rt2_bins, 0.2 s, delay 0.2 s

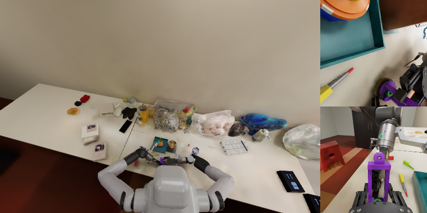R 303 23 68, -4 99 -17, 100 4 -2, 44. L 296 52 12, -19 -62 -76, -31 -70 64, 0. Camera -42 72 1269, 65 -1 -76, 0 -100 2

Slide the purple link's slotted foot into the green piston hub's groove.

0 129 126 128 128 128 128 35 131 139 139 128 128 128 255
